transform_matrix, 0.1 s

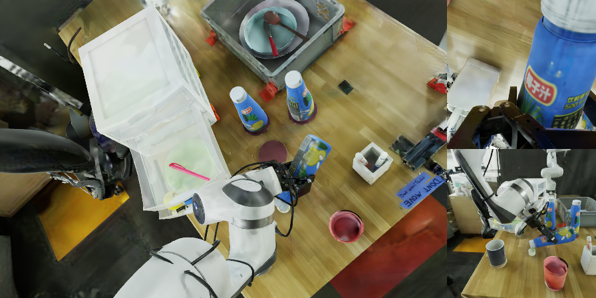R 668 -91 75, 42 -53 -74, 53 80 -28, 67. Camera 467 -203 979, 26 35 -90, 11 -94 -33
matrix: -0.742 0.526 0.416 0.668 0.274 0.804 -0.527 -0.091 -0.612 -0.277 -0.741 0.075; gripper: 0.067

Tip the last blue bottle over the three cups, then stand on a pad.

matrix: -0.744 0.523 0.415 0.668 0.273 0.805 -0.527 -0.090 -0.610 -0.279 -0.742 0.072; gripper: 0.027
